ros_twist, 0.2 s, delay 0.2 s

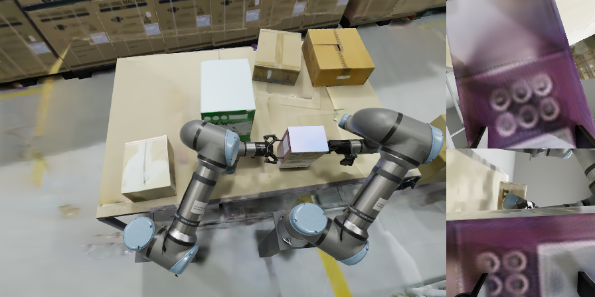R 388 -502 175, 6 100 -1, -15 2 99, 88. L 397 -339 172, 3 -98 -22, 91 -6 41, 88. Camera -160 -6 1236, 48 -2 -87, -8 -100 -3

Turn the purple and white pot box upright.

right_twist: {linear: {x: 0.004, y: 0.000, z: -0.019}, angular: {x: 0.01, y: 0.18, z: 0.00}}
right_gripper: {position: 0.088}
left_twist: {linear: {x: 0.001, y: -0.001, z: -0.016}, angular: {x: 0.03, y: 0.16, z: 0.02}}
left_gripper: {position: 0.088}
